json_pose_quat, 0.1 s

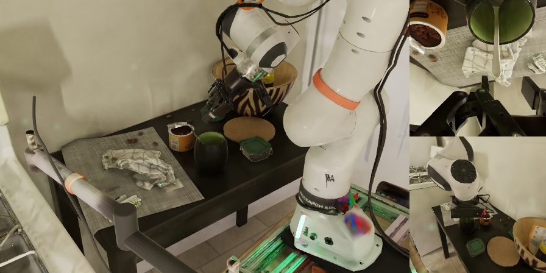R 422 -26 192, 43 51 -74, -77 64 0, 45. Camera -427 846 871, 60 -61 -53, -72 -70 0
{"arm": {"position": [0.422, -0.026, 0.192], "rotation": [0.325, -0.395, 0.846, 0.151], "gripper": 0.045}}

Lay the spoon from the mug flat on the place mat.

{"arm": {"position": [0.429, -0.025, 0.181], "rotation": [0.324, -0.398, 0.845, 0.152]}}
